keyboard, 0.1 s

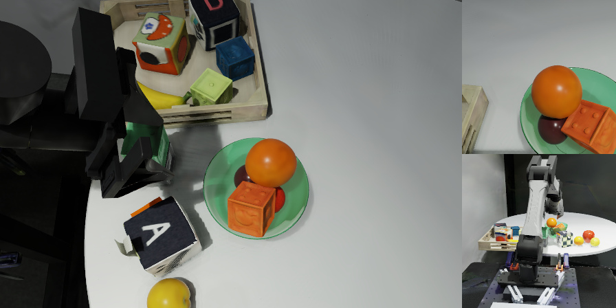R -93 381 190, 80 56 22, 25 3 -97, 74. Camera 543, -1 90 43, 100 1 0

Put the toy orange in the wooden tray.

> d5 f6 s10 q3 l2 x1
